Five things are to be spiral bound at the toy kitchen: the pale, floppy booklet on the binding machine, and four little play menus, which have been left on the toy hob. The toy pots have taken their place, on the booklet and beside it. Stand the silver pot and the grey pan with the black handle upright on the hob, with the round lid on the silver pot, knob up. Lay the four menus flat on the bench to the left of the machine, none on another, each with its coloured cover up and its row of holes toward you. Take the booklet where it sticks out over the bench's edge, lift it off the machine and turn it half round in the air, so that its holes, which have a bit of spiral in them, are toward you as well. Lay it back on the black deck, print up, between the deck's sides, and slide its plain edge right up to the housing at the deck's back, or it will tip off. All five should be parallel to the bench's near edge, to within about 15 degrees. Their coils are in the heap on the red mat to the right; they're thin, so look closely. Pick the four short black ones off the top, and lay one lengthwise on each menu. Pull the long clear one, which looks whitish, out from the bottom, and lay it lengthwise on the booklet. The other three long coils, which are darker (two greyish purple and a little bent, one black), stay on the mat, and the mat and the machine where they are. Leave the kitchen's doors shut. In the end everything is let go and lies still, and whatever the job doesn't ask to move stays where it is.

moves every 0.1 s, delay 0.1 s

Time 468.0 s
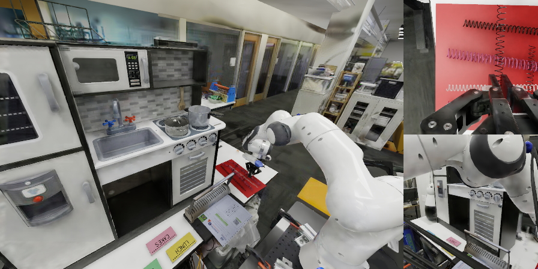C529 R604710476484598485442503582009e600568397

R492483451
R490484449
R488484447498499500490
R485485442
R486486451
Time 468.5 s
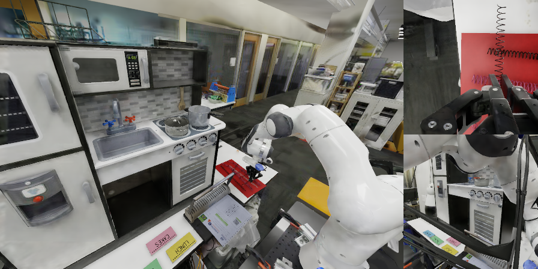C529 R601707461484597482443506582009e596557394

R485485450
R485485449499498500490
R484485444
R486486453
R484486452499499500490
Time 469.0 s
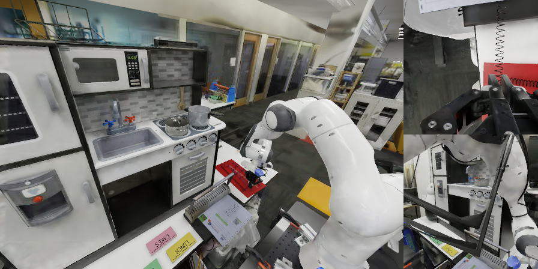C529 R596706446485597480443509582009e592549390

R483487451
R481487448499499500490
R484488455
R481488456499498499490
R478488455
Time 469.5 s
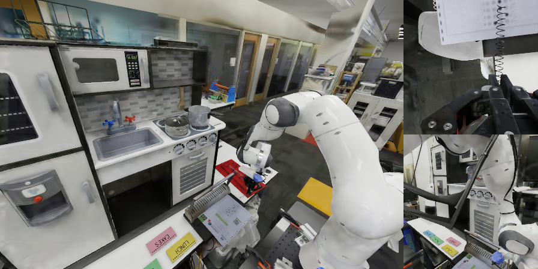C529 R590705432486596477444511582009e588543386

R474489453500498499490
R478489460
R476489460500499498490
R474489460499499498490
R470489458
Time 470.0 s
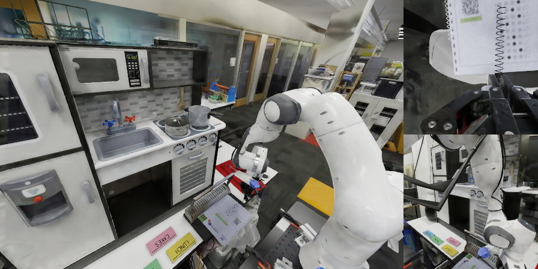C529 R581705419487596476442513581009e583539382

R475489464500500498490
R474489464500500497490
R472489463
R468490461500499497490
R474490467
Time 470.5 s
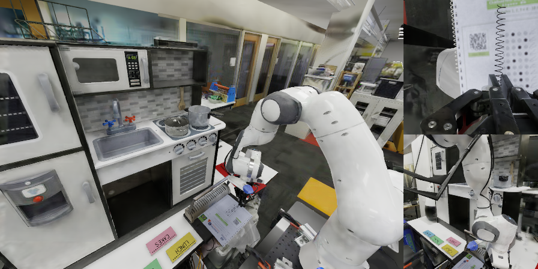C529 R570704408490596474442515580009e577537378

R474490466
R473490465
R470490462501500498490
R475490468
R474490467
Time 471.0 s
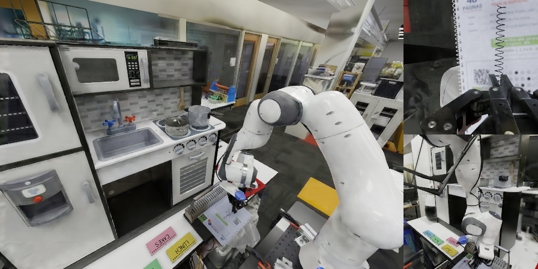C529 R558704398492596473441517579009e571536372

R472490466501499498490
R470490463
R476490469
R475490468
R474491467501500498490
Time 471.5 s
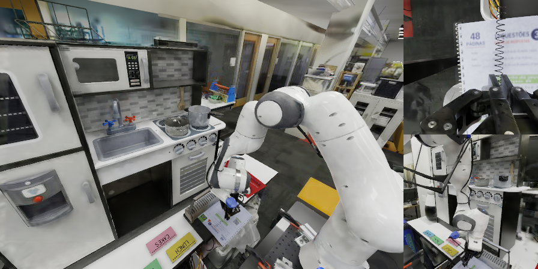C529 R547704387494596473440518578009e565536367

R470491464
R475491470
R473491469502499499490
R471492469
R467492467
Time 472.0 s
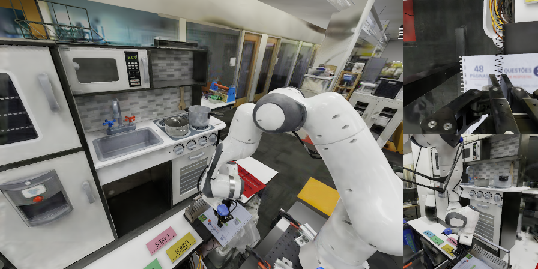C529 R537704378495596473440519578009e560535361

R472492473
R470493474502499500490
R467494474
R463495472
R469496476
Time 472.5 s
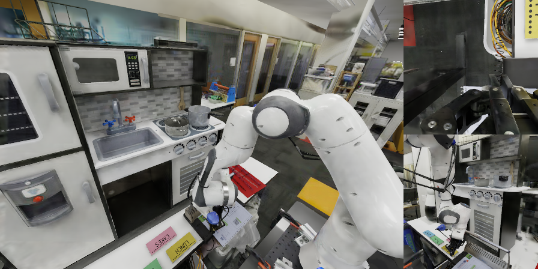C529 R526703368496596474439519577009e555535354

R468498475
R466500475
R462501474
R469502477
R468502477501498499490
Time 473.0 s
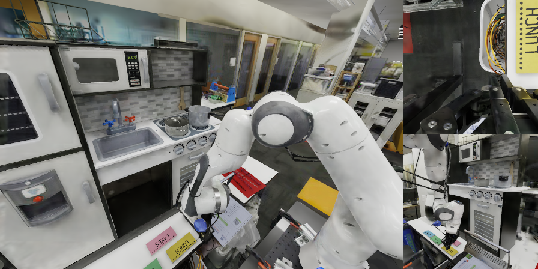C529 R511702359495597475440517578009e550536346

R466503477
R462503476
R469503480
R469503479500498499490
R467503479
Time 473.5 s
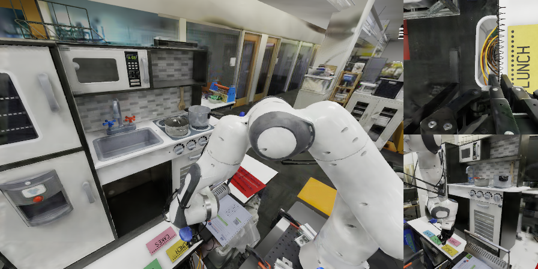C529 R497702352494597476439515578009e546539339

R463503478501498499490
R469503481
R468503480501498499490
R466504479501498499490
R462504477501498500490
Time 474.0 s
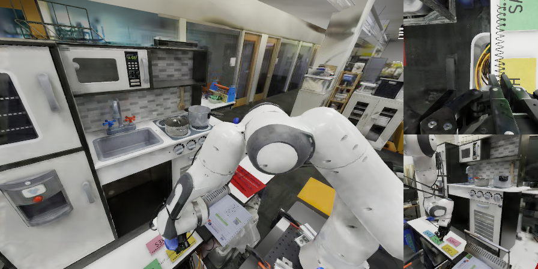C529 R486703346493597478438513578009e543542333

R469504481
R468504480501498499490
R467504480502498499490
R462504478
R469504481502499499490
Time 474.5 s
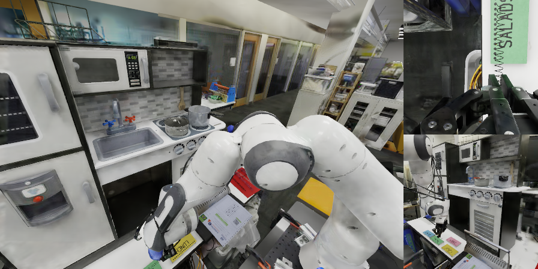C529 R472703339491597479437511577009e540547327

R467505480502499500490
R466506479503499500490
R462506477503499500490
R468505481
R467506480502498500490
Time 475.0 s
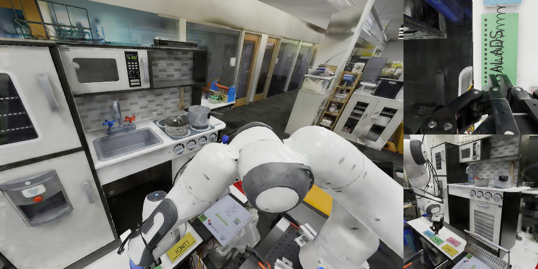C529 R457703331488598481437507577009e537553320

R465506480503499500490
R461506478503499500490
R468506481503499500490
R467507480503499501490
R465509479504499501490
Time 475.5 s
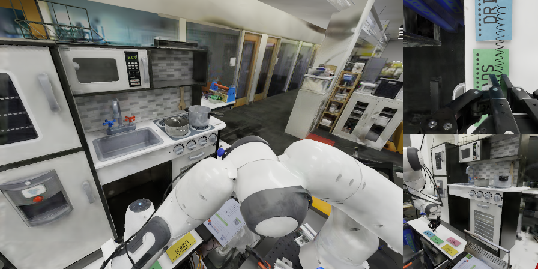C529 R444704324486598484437504577009e535561314

R461509477504499501490
R468509481504499501490
R467512480504500501490
R466515479504500501490
R462517477505500502490
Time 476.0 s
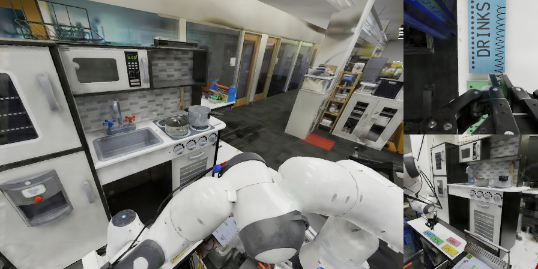C529 R433705317483598487436499577009e534569309

R468516481504500502490
R479524485504500502490
R489528490503500501490
R494530495503500500490
R496526497
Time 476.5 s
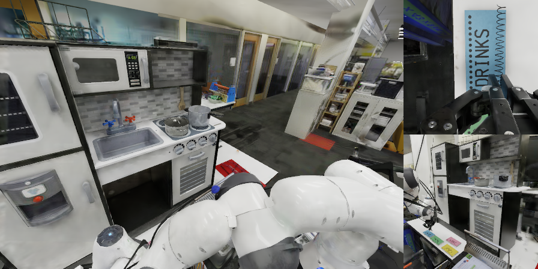C529 R424712309480597490436495577009e534584306

R496522497
R496517497
R496512497502500500490
R498510499
R501509500
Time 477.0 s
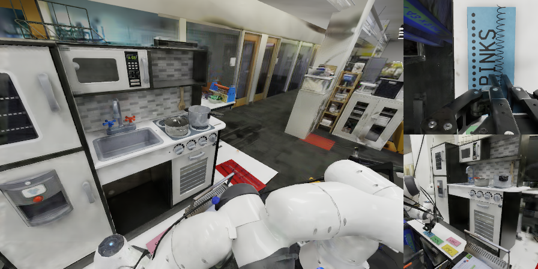C529 R423719308479597491436494577009e535593307

R502509501
R503509502
R502507502
R500504502
R499502501
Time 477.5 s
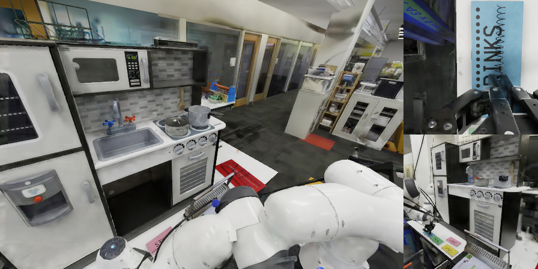C529 R425722307480598491436494576009e536596307

R498501501
R498501502
R498501502
R499501502
hold
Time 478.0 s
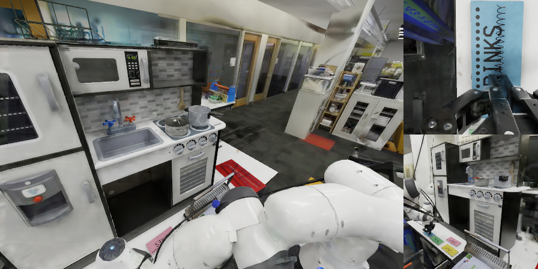C529 R425722308480598492436493577009e536596307

hold
hold
hold
hold
hold
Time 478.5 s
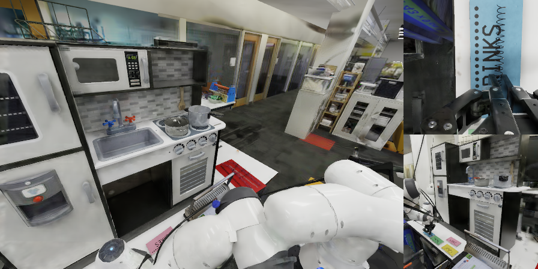C529 R424722308480598493436493577009e536596307

hold
hold
hold
R500500498500500500520
R500500499500500500520
R507479503500500500520
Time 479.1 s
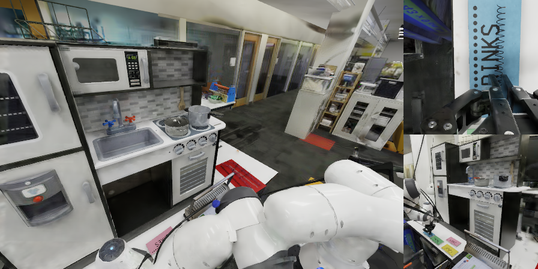C529 R424722308480598493436493577009e536596307

R513458508500500500512
R516460507
R519467503500499497500
R519479500499499497500
R519490499500499497500
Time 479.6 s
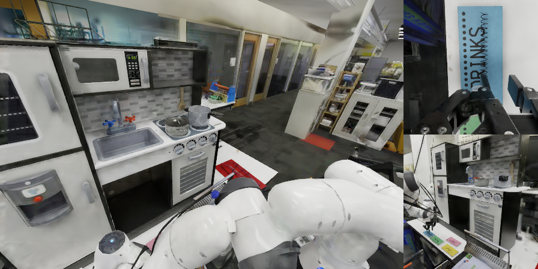C529 R423714311477597494438491578030e534587306

R517495499500498497500
R514496499
R513497499
R513500502
R512504504
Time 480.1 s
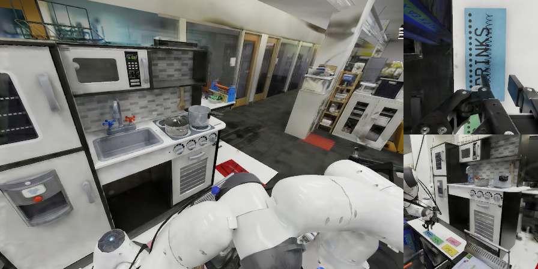C529 R425711309478597493436491576030e534582305

R510506505
R505506504
R501504502
R498501501
R497500500
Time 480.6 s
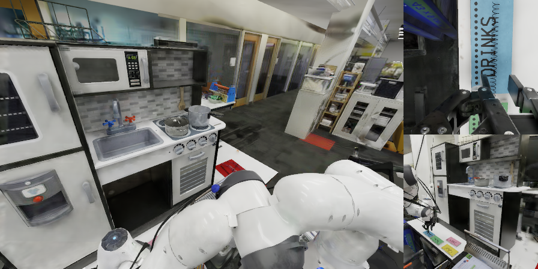C529 R428712310481598493436493577030e534580305

R497500500
R497500499
R497501499
R497501499
R497501499
R498501500
R498501500
R499502500
R499502500
R499502500
R500502500
R500502500
R512498509
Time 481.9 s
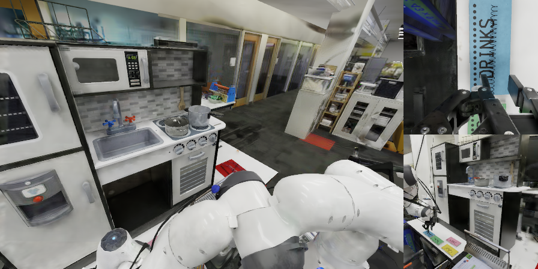C529 R428712310480598493436492576030e534580305

R524493517
R535489524501501499500
R535487520
R540484518
R545484517500499498500
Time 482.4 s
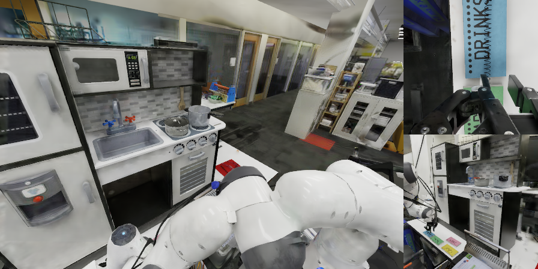C529 R433713317480598496438491578030e534576305

R551485520
R545486514
R547487514499498498500
R548487515499498498500
R552487517500499497500
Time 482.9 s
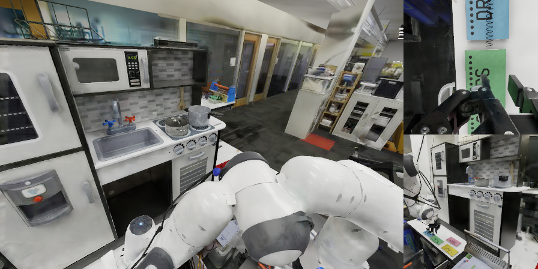C529 R445712325481598497439490578030e534567308

R544487512
R544487512
R546487512
R550487516499498498500
R543487512
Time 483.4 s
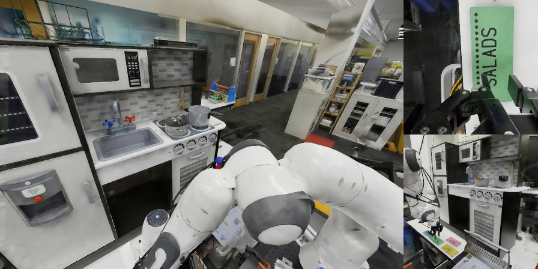C529 R459712333483599499439491579030e535561313

R543486513
R544485512500498499500
R548486514
R541486510500497498500
R541485510500497498500
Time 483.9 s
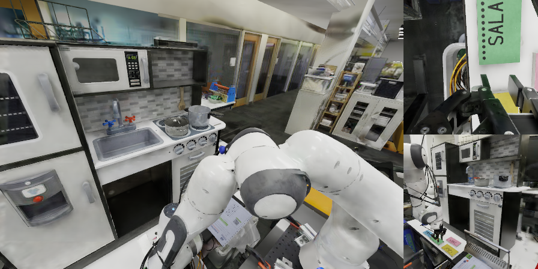C529 R472713342485599500440491580030e536556320

R542485512500497498500
R546485514
R539485509
R540485511499498499500
R541484512
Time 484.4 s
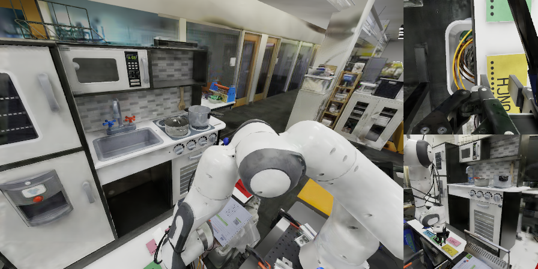C529 R485713349488599501440492580030e538552329

R545484514500498498500
R538484509499497499500
R538484510499497499500
R539483511499497499500
R543483515500497499500
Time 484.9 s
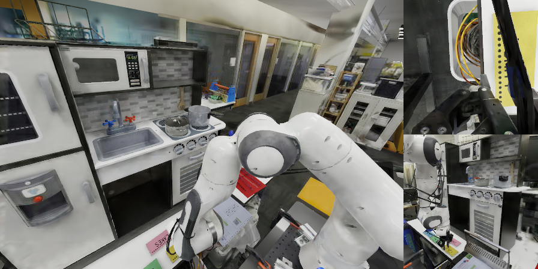C529 R498713357490599501441493581030e541549338

R535484510500497499500
R536484510499497499500
R536483511499496499500
R540483514500496499500
R533483510500496500500
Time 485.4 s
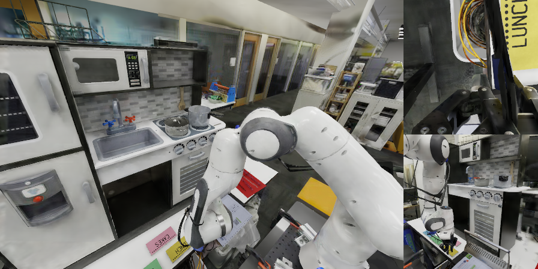C529 R512712365493600502443494582030e546547348

R533483512499496500500
R534483513499495500500
R538483517499495500500
R530483512499495501500
R530483512499495501500
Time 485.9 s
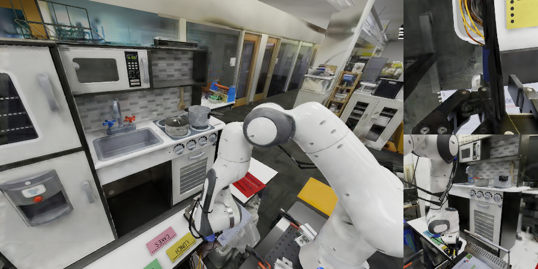C529 R525711373495600502444496583030e552546358

R531482514499495501500
R534482517499495501500
R527483512499495501500
R528482513499495501500
R529482514500495501500
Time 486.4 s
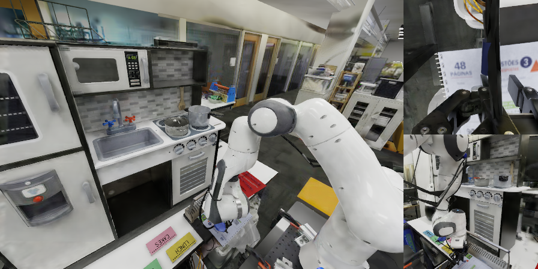C529 R537710383496600501444497583030e560544368

R533482517500495501500
R527483512500495501500
R529483515499495501500
R530482517499495501500
R534482520499495501500
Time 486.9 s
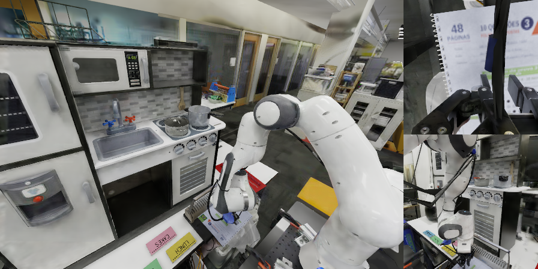C529 R548709391496600501445497583030e569542375

R527483513499495501500
R529483513499496502500
R529483513498495502500
R533483517498495502500
R526484512498495501500
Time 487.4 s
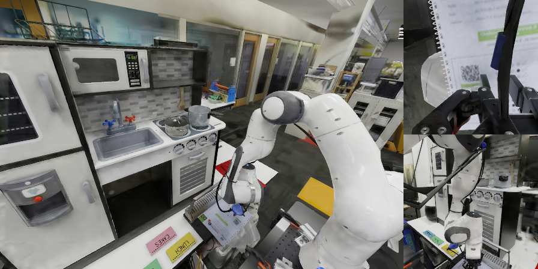C529 R559708400496600502446496584030e577541380

R527484513498495501500
R526483514498495502500
R528483518498495502500
R523484513498495502500
R524484516498496502500
